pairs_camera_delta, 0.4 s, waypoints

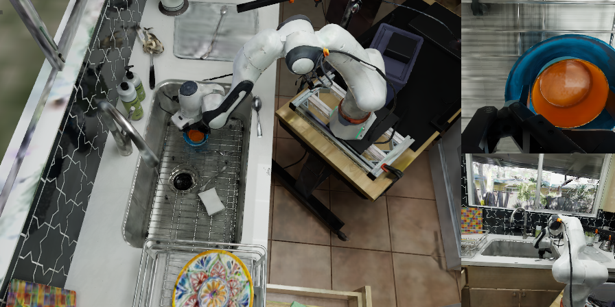R -155 -82 1658, 0 46 89, 100 8 -5, 77. Camera 1492, 0 -46 -89

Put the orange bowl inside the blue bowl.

position x=-1 y=-13 z=-46 rotation rx=+0.0 ry=-0.3 rz=-0.2 grip=+1
